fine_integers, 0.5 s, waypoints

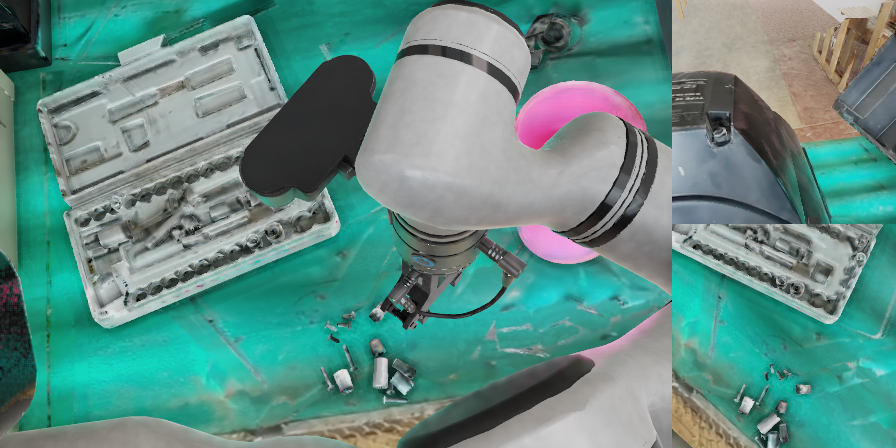R 216 -205 142, 9 5 -99, 68 -73 2, 30. L 524 219 368, 81 -13 -57, -16 -99 0, 62. Camera -31 -198 850, 40 8 -91, -11 -99 -13
21574,-20537,14190,-29015,-11468,-1562,3010,52413,21940,36804,27127,-2236,14147,6200

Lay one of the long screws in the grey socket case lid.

17922,-19665,11804,-29027,-12137,48,3046,52413,21940,36804,27127,-2237,14147,6200
